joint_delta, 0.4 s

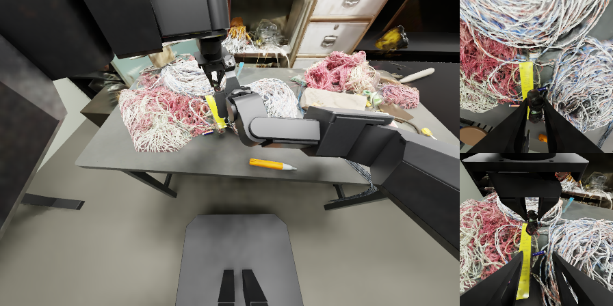R joints -58 13 84 -109 -35 -70 53, 598 39 120, 84 29 -45, 33 -95 1, 46. L joints 93 -11 -97 68 114 76 -64, 678 79 128, 9 3 -99, 35 -94 0, 25. Torso joints 140. Base. Camera 219 27 396, 51 1 -86, -1 -100 -1

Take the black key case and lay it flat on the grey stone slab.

R502495499503504500500501 L500500500500500500500496 B500500500
